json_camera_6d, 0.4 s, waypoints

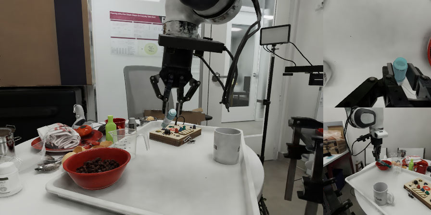R 26 12 497, -10 99 9, -99 -9 -12, 21. Camera 276, 0 -99 -17
{"arm": {"position": [0.026, 0.012, 0.497], "rotation": [0.113, 0.104, -0.988, -0.989, -0.086, -0.123], "gripper": 0.021}}

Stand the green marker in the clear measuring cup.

{"arm": {"position": [-0.022, -0.031, 0.513], "rotation": [0.027, -0.251, -0.968, -0.991, -0.134, 0.007], "gripper": 0.000}}
